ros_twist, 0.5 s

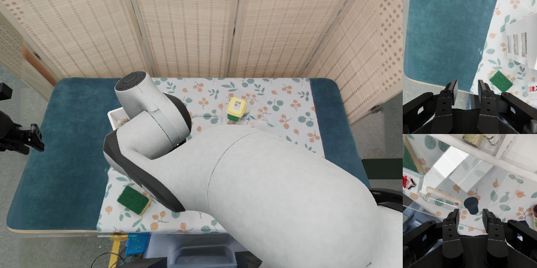R 386 56 210, -18 -15 -97, 68 -73 -2, 36. L 390 415 356, 0 0 -100, 17 -99 0, 32. Camera 151 -25 872, 43 -1 -90, -6 -100 -1

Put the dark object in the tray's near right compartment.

right_twist: {linear: {x: -0.001, y: 0.002, z: -0.049}, angular: {x: 0.04, y: 0.15, z: 0.01}}
right_gripper: {position: 0.036}
left_twist: {linear: {x: 0.000, y: 0.000, z: 0.000}, angular: {x: 0.00, y: 0.00, z: 0.00}}
left_gripper: {position: 0.032}
